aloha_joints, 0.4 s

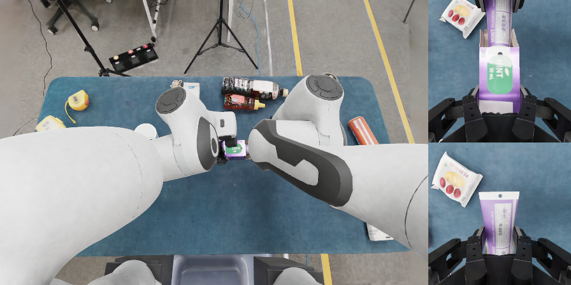R joints 11 -5 0 -151 9 146 46, 420 -152 151, 0 9 -100, -100 -6 -1, 40. L joints -16 3 -15 -146 -45 156 51, 410 -15 134, 3 -37 -93, -100 -7 0, 51. Camera 159 12 831, 37 1 -93, 4 -100 1
[-0.273, 0.058, -0.261, -2.551, -0.783, 2.716, 0.885, 0.60, 0.197, -0.089, 0.008, -2.631, 0.154, 2.553, 0.802, 0.47]

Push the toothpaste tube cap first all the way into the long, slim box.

[-0.273, 0.058, -0.261, -2.551, -0.783, 2.716, 0.885, 0.13, 0.217, -0.043, 0.006, -2.619, 0.337, 2.579, 0.654, 0.00]
